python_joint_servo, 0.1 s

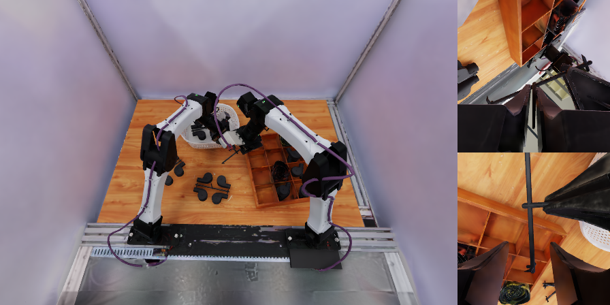R joints 35 113 108 -74 -20 -90, 331 -48 165, -5 37 -93, 81 56 18, 50. L joints -23 132 118 -71 51 -30, 340 5 148, -27 -73 -63, 20 -68 71, 4. Camera -110 -2 853, 51 3 -86, 2 -100 -2
right.servo_j([0.608, 1.975, 1.886, -1.296, -0.342, -1.573])
right.gripper.move(0.050)
left.servo_j([-0.402, 2.309, 2.053, -1.243, 0.888, -0.515])
left.gripper.move(0.004)

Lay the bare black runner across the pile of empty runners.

right.servo_j([0.608, 1.985, 1.894, -1.305, -0.340, -1.570])
right.gripper.move(0.049)
left.gripper.move(0.000)
